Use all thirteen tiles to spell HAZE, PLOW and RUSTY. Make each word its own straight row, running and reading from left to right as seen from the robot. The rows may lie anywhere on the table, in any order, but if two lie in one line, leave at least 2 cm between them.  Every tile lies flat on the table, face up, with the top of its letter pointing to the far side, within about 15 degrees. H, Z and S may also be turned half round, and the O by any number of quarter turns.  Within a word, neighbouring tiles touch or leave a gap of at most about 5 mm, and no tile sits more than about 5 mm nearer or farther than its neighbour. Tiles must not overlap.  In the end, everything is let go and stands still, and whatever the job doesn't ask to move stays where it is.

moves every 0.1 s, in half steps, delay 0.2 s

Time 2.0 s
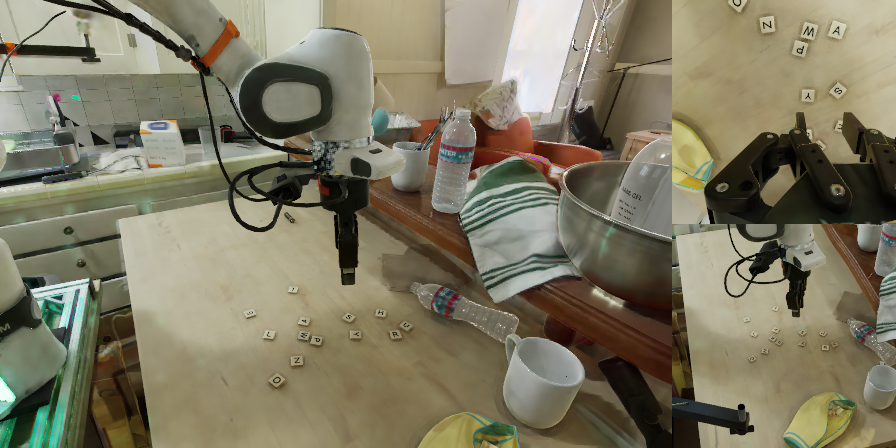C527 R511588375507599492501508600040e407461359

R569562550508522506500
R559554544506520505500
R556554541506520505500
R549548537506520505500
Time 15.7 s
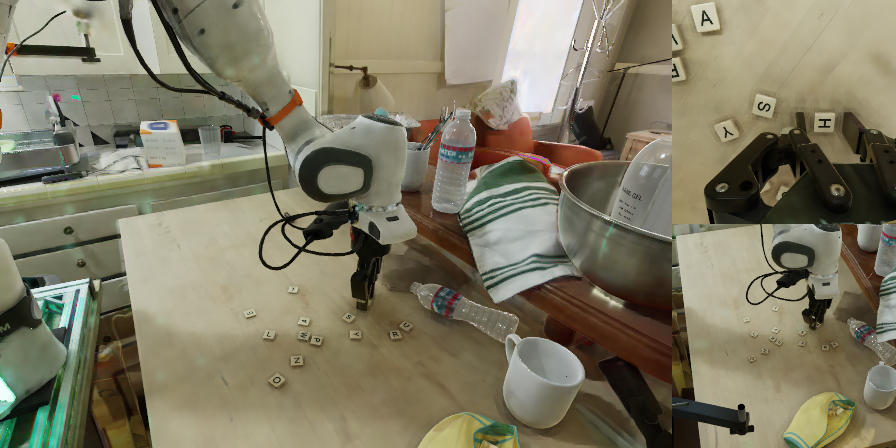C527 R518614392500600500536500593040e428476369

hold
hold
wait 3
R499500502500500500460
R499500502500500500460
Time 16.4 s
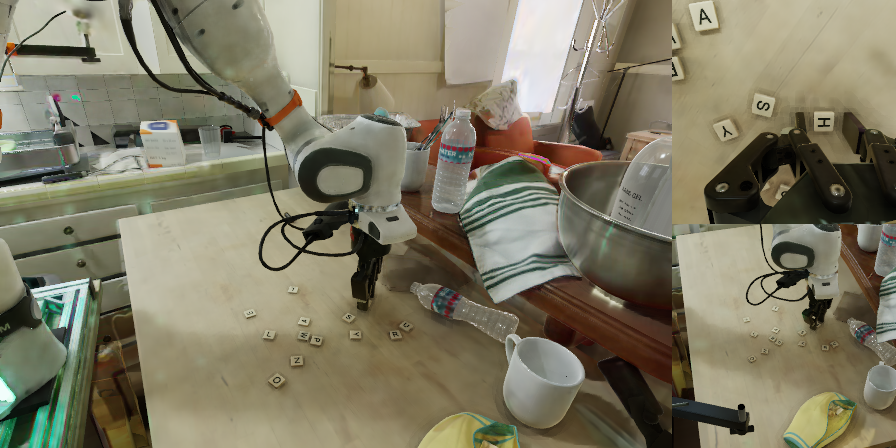C527 R518614392500600500536500593040e428476369

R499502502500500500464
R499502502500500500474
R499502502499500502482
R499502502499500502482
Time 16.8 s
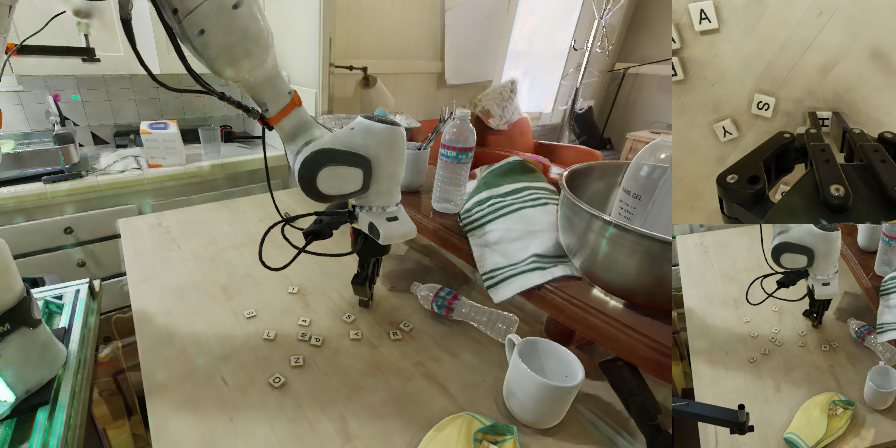C527 R518614392500600500536500593017e428476369

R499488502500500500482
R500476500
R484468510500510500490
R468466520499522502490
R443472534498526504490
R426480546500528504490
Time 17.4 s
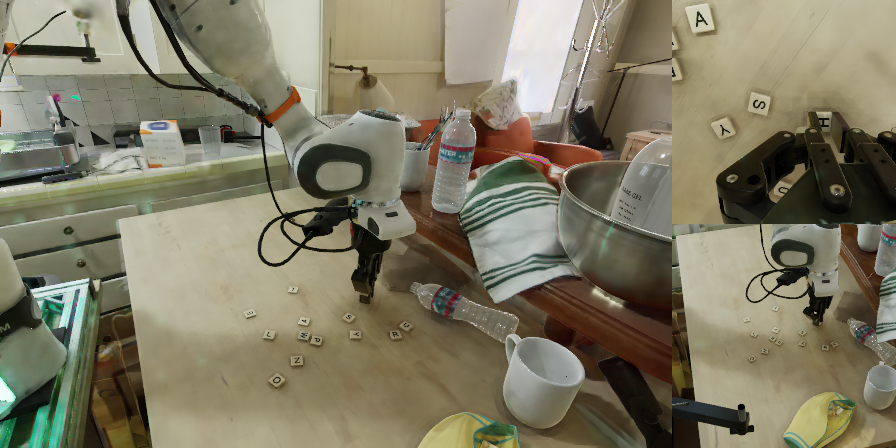C527 R517611395501600500542499591017e425474370

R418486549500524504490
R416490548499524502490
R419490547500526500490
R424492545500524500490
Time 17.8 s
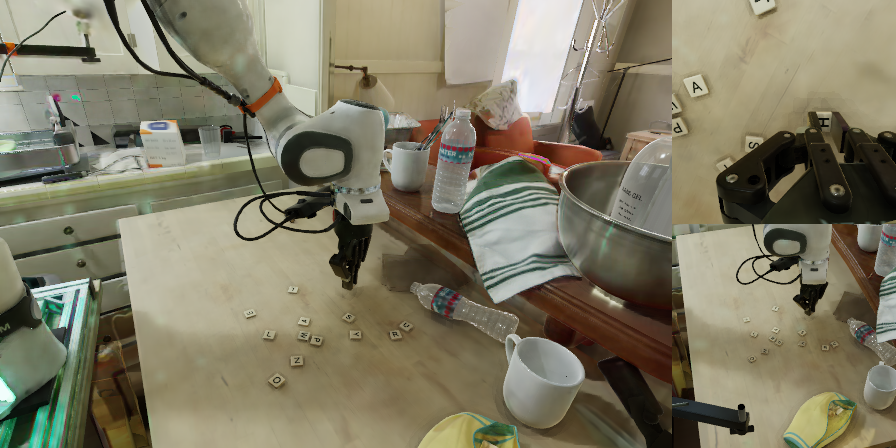C527 R506610404499600500553501585017e420470372

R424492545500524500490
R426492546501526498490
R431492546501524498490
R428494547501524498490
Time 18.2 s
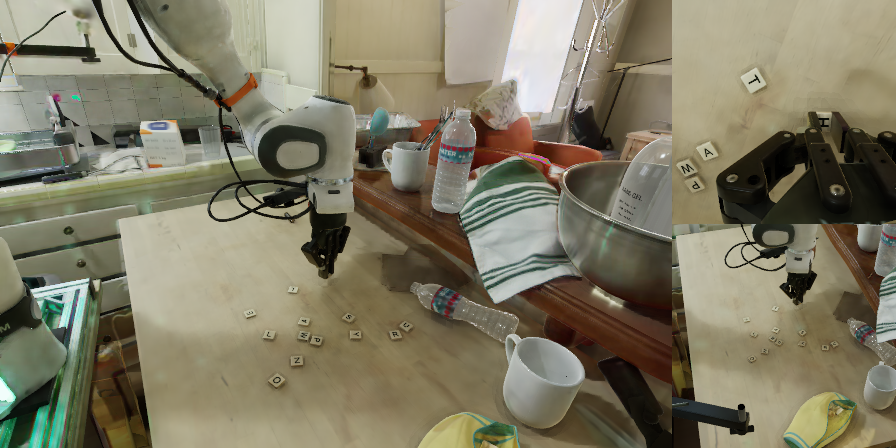C527 R496610411499600500562501578017e415468373

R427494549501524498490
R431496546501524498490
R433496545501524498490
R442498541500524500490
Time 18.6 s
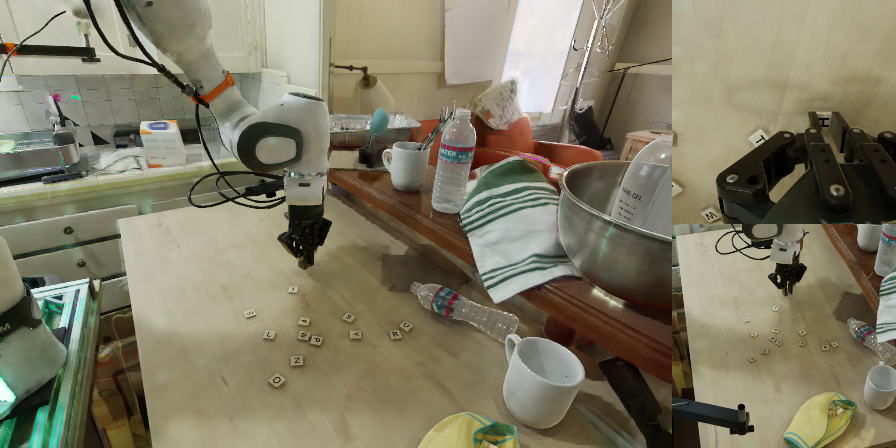C527 R484610419499600500572501570017e410466375

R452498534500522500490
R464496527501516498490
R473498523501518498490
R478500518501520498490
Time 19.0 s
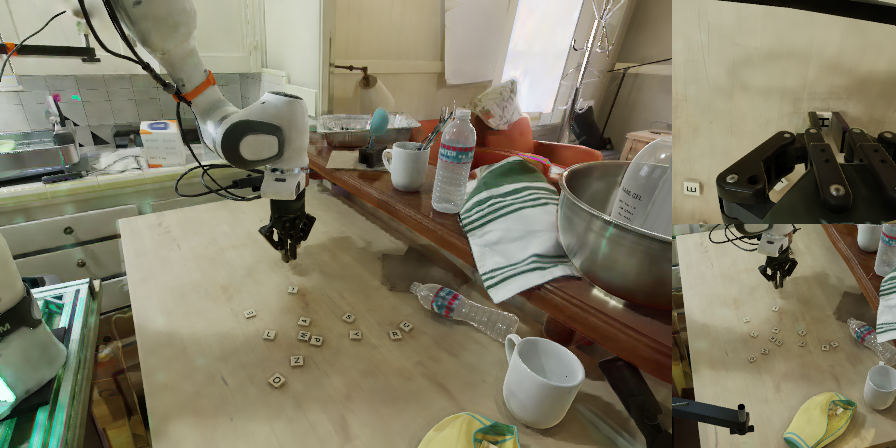C527 R475610425499600500579501561017e407465376

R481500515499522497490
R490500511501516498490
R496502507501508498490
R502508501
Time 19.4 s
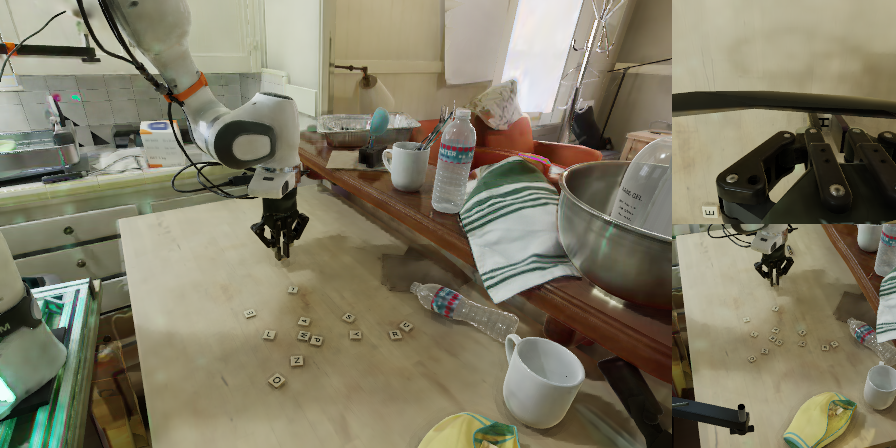C527 R472611428499600500585501552017e405464377

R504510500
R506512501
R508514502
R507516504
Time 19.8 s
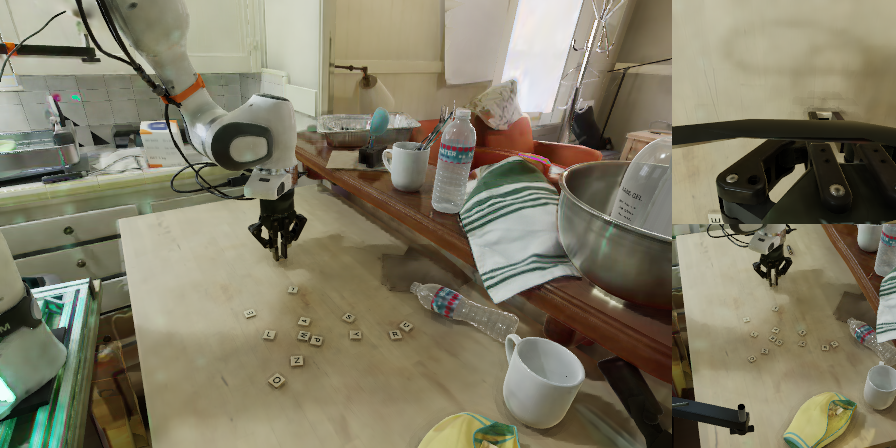C527 R471612428500600500586500552017e405464377

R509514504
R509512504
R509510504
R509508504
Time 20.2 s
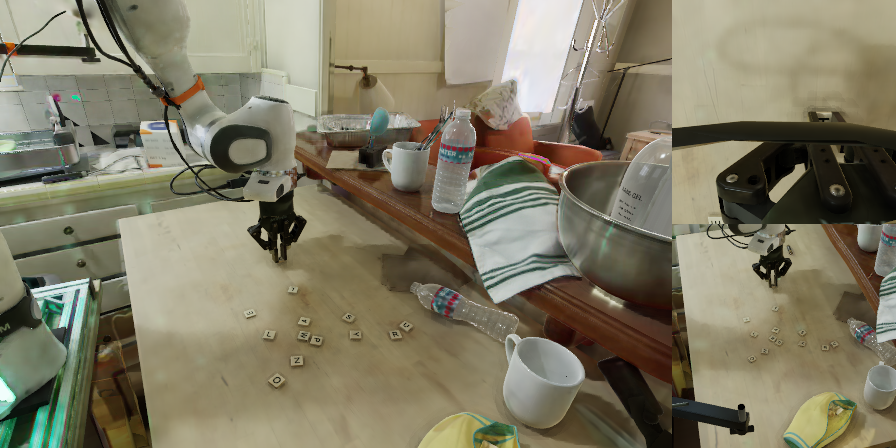C527 R471613428500600500586500552017e406465377

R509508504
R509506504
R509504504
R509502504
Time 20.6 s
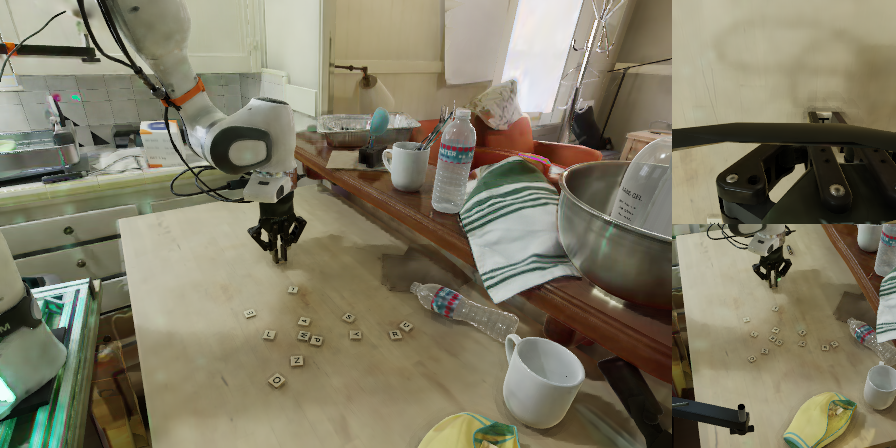C527 R471614428500600500586500552017e406465378

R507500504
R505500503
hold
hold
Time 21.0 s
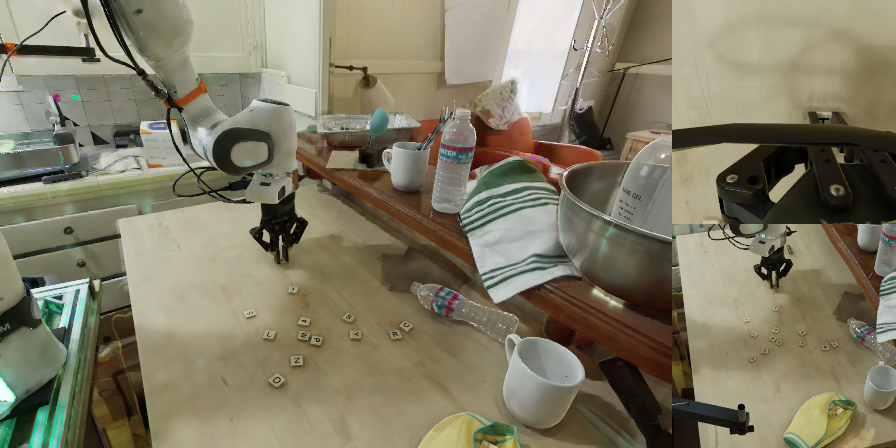C527 R472614428500600500586499552017e407465378

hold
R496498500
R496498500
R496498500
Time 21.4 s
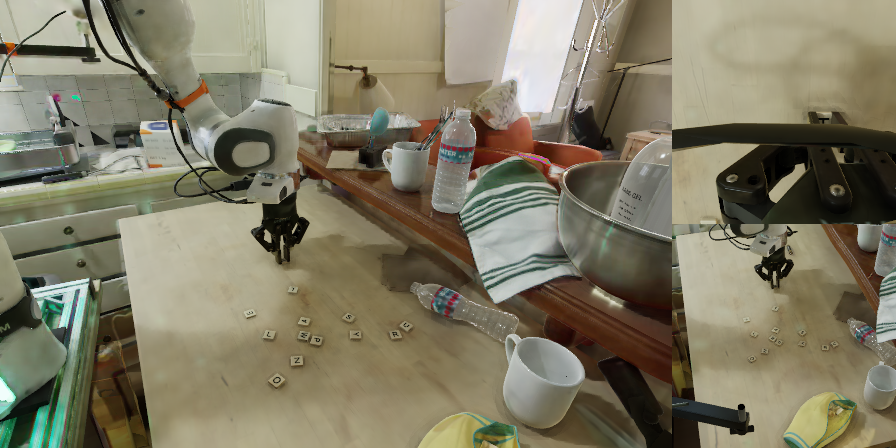C527 R473614428500600500586499552017e407466378

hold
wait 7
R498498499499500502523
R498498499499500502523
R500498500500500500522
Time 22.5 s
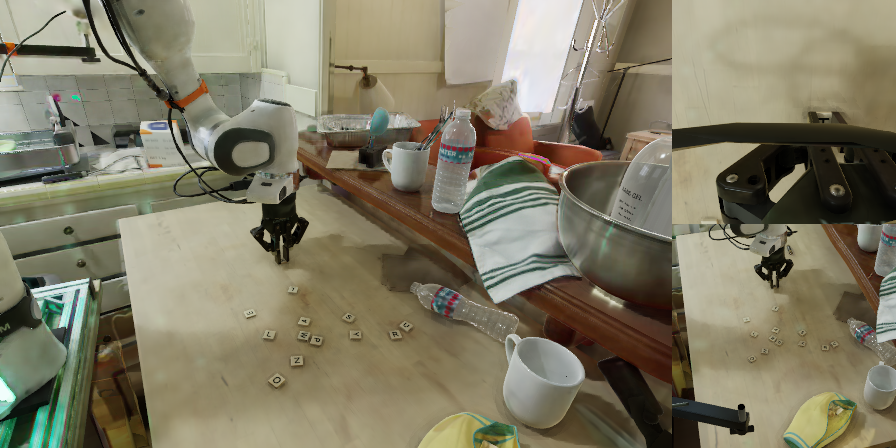C527 R472614428500600500586500552022e407466378

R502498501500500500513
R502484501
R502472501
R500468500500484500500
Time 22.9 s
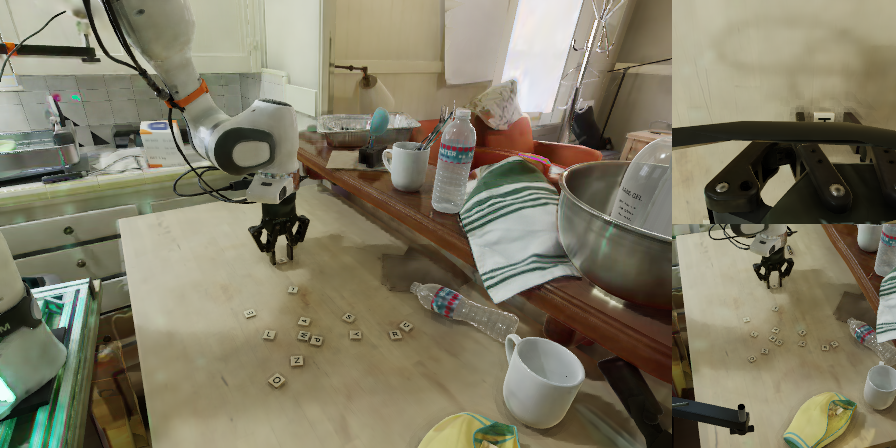C527 R472614428499600500586501552040e407465378

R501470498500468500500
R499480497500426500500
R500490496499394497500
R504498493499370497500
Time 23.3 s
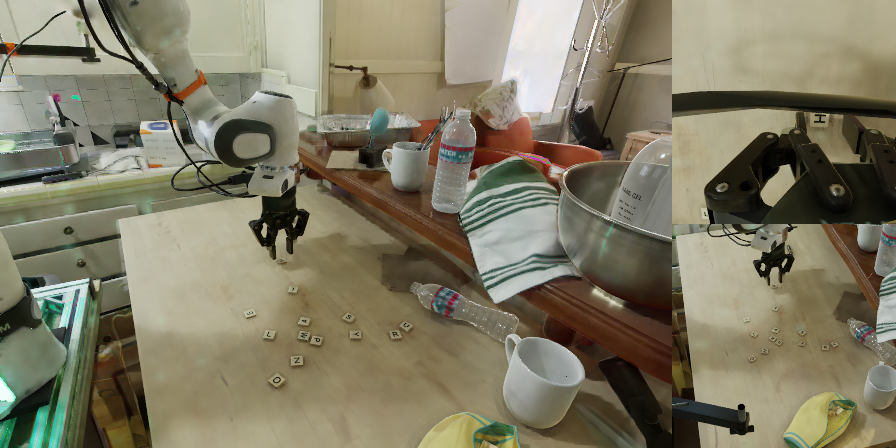C527 R472610429499600500578501563040e405464376

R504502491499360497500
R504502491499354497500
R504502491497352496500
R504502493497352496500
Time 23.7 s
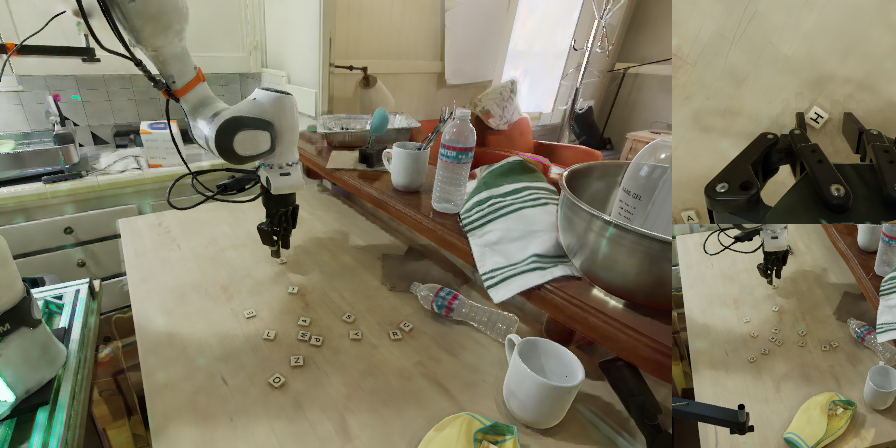C527 R472609429499600501523499597040e406464375

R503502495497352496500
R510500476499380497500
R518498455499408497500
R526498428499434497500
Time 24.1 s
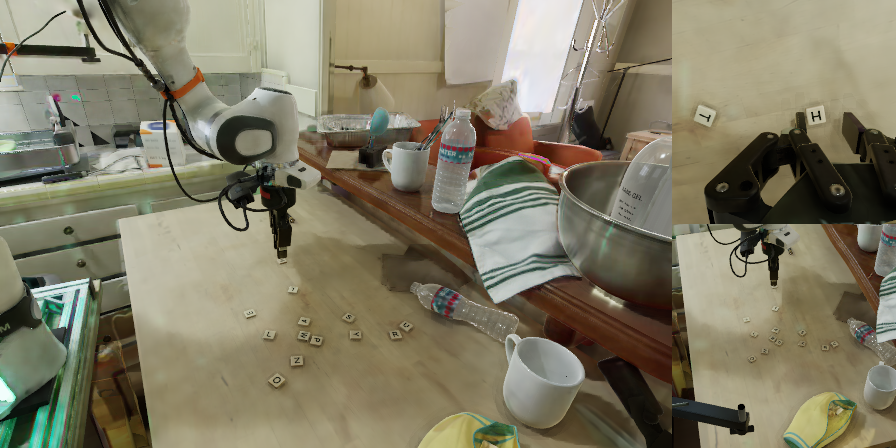C527 R472609429499600501454499589040e407464373

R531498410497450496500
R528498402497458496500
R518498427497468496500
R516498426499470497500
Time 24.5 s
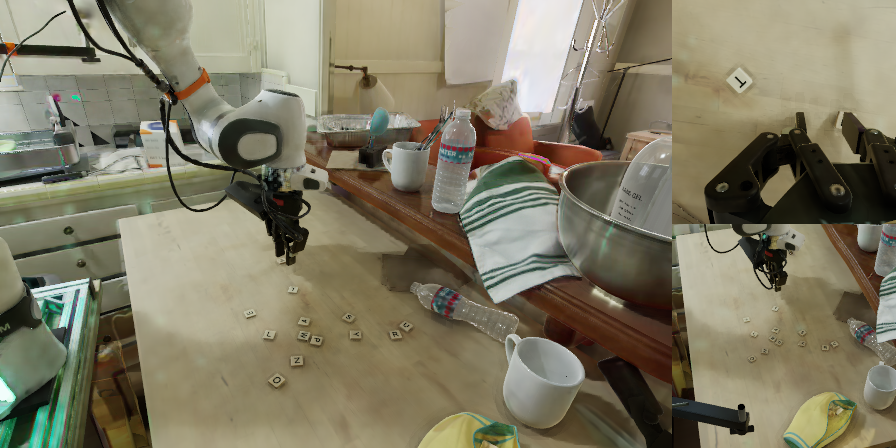C527 R477609418499600500431499573040e408463370

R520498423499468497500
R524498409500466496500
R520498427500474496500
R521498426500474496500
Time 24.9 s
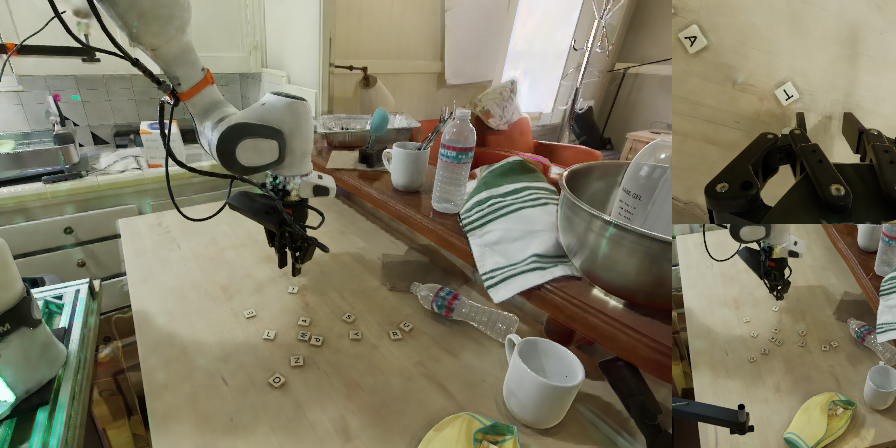C527 R481609406498600500421499562040e408462366

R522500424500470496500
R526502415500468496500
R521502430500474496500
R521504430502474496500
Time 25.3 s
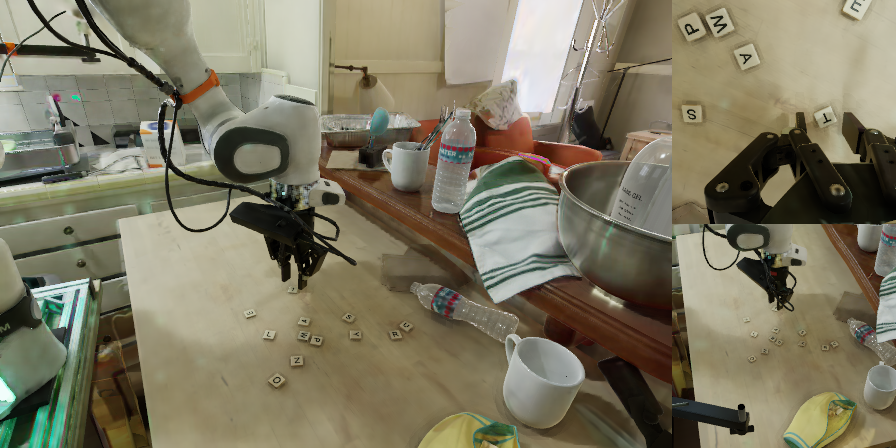C527 R484609396498600499415499553040e408462364

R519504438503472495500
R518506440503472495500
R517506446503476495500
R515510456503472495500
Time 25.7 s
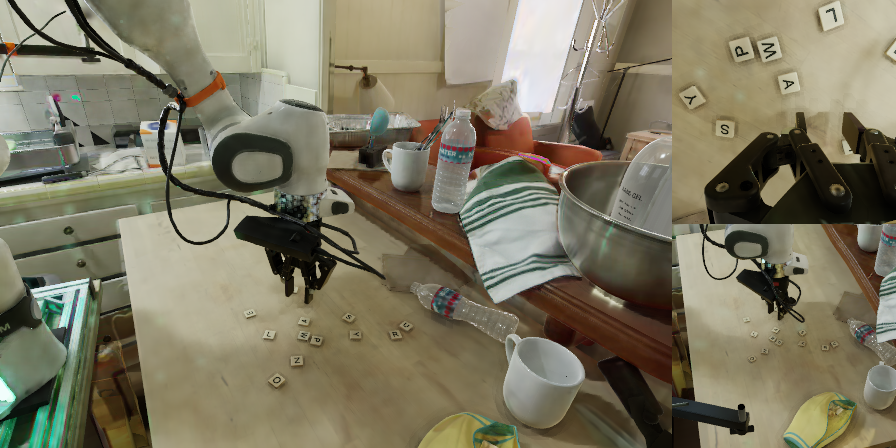C527 R487609386498600499410498543040e409462361

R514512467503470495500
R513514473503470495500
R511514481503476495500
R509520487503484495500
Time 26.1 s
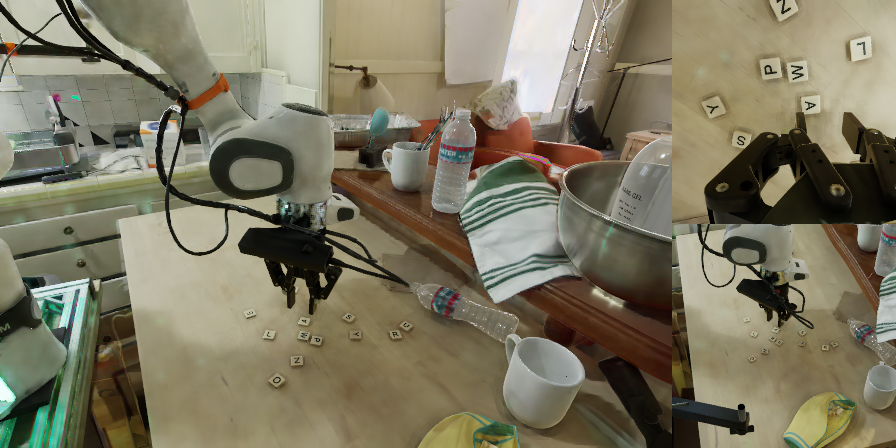C527 R488609380498600499405498530040e409462359

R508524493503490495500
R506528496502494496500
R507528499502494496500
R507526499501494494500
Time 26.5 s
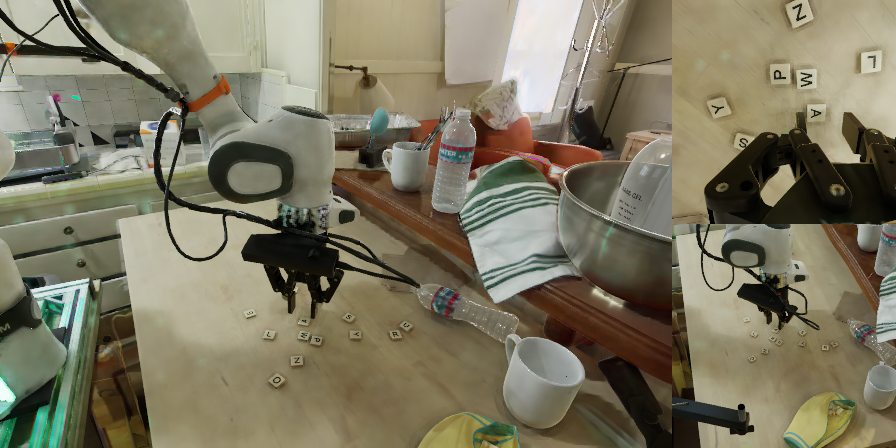C527 R488611379498600499403498526040e410462359

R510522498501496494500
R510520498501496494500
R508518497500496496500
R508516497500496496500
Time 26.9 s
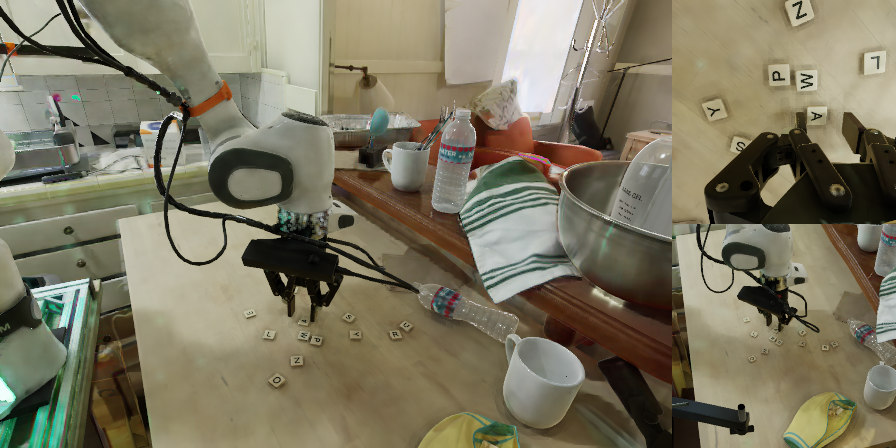C527 R488612379498600500403498526040e411463359

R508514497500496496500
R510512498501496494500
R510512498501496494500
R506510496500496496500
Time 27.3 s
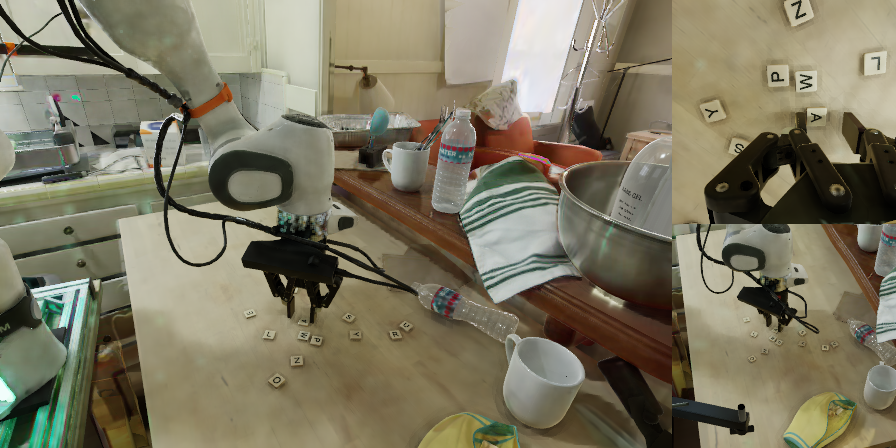C527 R489613379498600500403499526040e412463359

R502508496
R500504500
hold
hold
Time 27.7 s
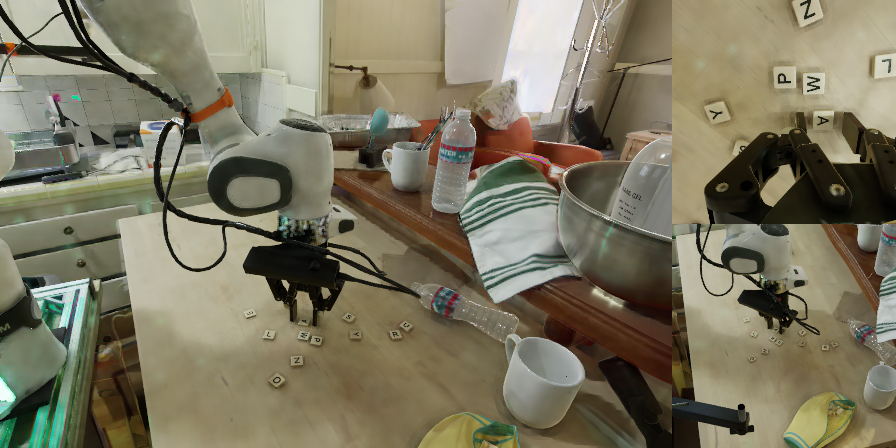C527 R489614378500600500403500525040e413464360

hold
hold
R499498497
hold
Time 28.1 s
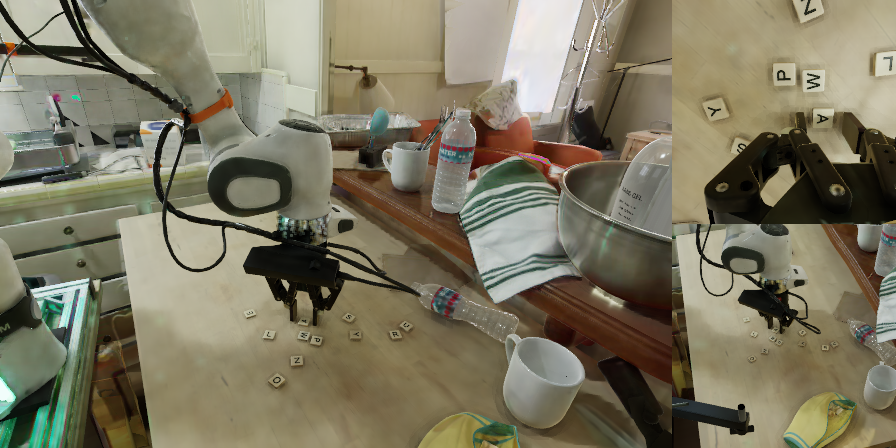C527 R489614379500600500403500524040e413464360

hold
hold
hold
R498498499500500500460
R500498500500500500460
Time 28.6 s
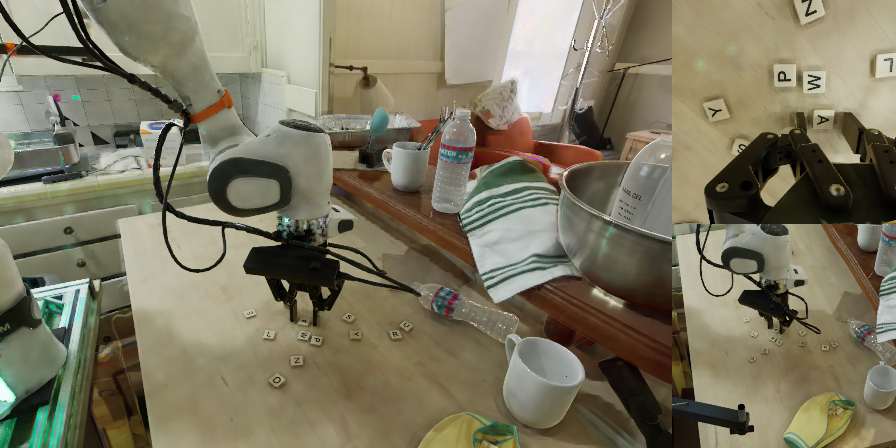C527 R489614379500600500403500524038e413464360

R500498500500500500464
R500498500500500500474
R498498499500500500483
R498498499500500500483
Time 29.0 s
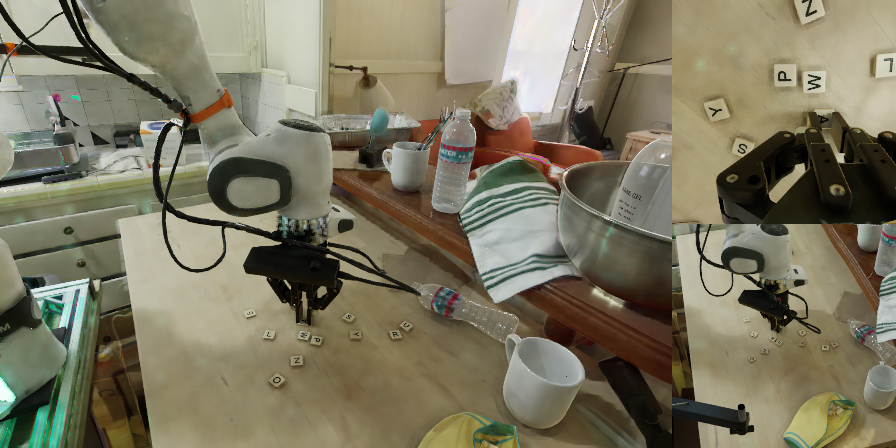C527 R489614379500600500403500524017e413464360

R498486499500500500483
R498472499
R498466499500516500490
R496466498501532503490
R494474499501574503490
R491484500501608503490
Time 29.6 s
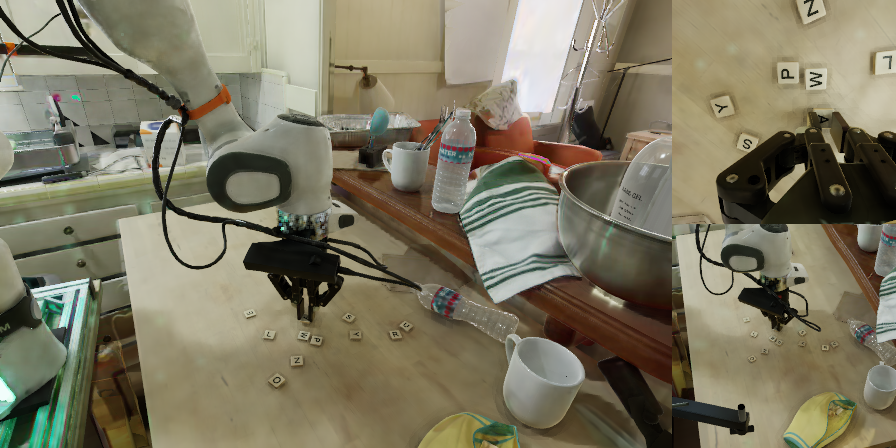C527 R490611378502600500405502532017e411463360

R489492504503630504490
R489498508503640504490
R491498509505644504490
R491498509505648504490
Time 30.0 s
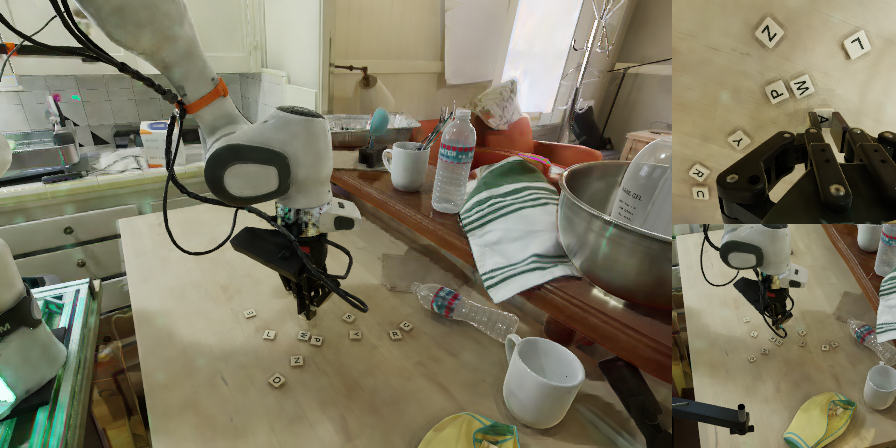C527 R490610377502600499442502581017e409462360

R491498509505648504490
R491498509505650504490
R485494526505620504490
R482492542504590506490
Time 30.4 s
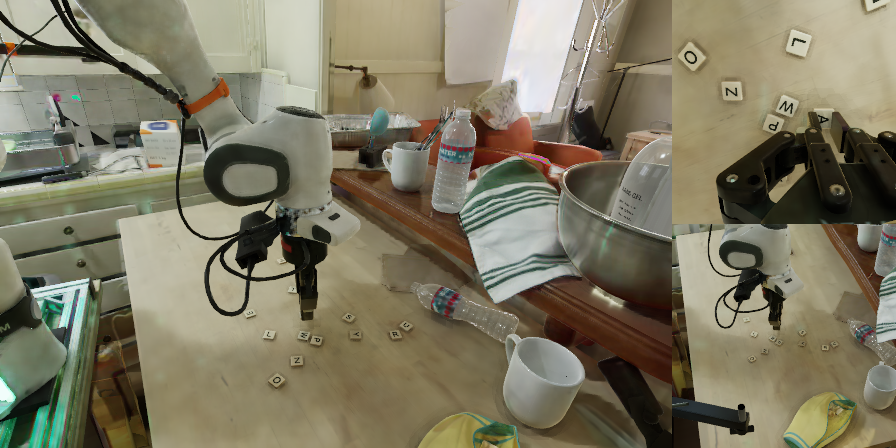C527 R491610377502600499511501599017e409462361

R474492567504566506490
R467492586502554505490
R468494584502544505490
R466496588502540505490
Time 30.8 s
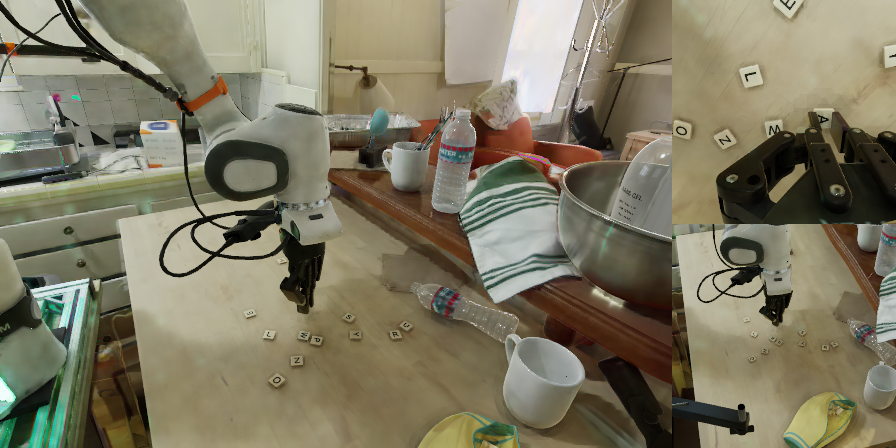C527 R489609384502600499541500591017e408462363

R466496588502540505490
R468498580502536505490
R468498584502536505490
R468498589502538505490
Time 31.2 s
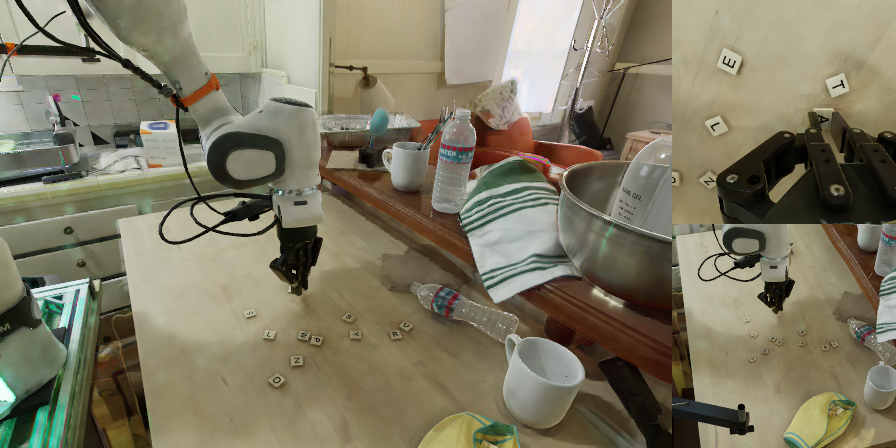C527 R485609397502600499556499583017e406462366

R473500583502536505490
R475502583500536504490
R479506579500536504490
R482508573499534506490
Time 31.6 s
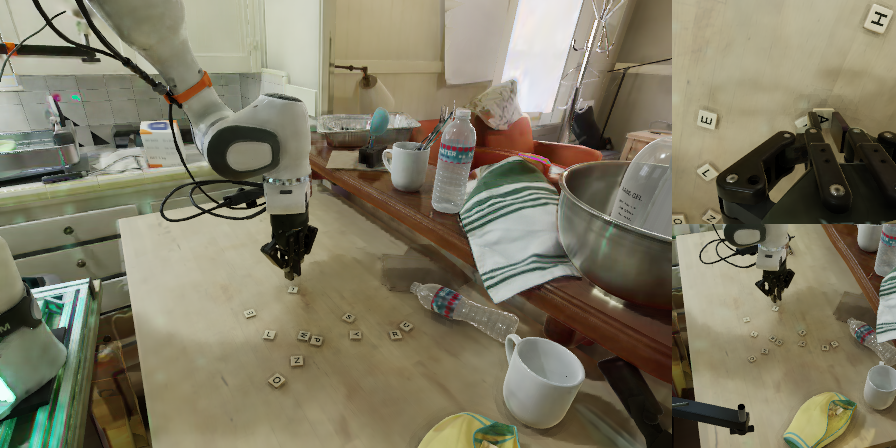C527 R480608410502600500570498571017e405462369

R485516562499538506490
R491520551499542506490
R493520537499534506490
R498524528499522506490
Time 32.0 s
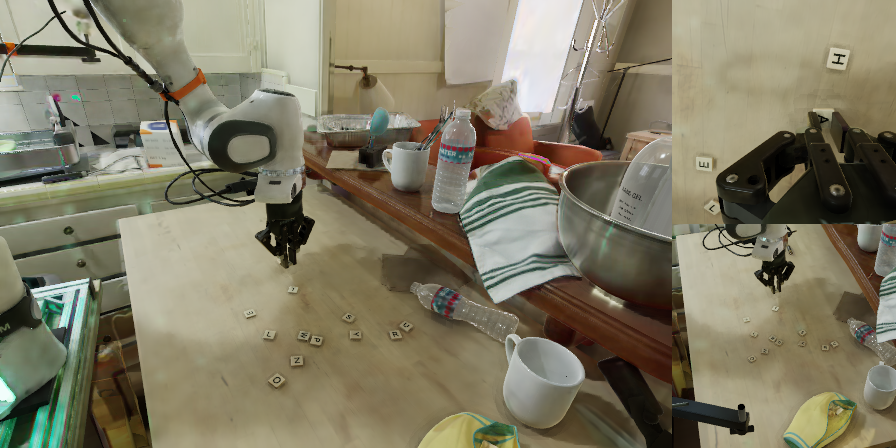C527 R477608417503600501580498560017e405462371

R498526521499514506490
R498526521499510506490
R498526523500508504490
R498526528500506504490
